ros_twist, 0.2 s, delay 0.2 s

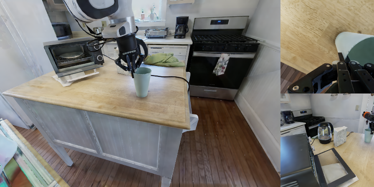R 488 -216 120, 8 -7 -99, 77 -63 11, 3. Camera 93 -506 336, 70 46 -55, 52 -85 -4

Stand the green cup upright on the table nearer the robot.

twist: {linear: {x: 0.000, y: -0.002, z: 0.001}, angular: {x: 0.00, y: 0.00, z: 0.00}}
gripper: {position: 0.000}
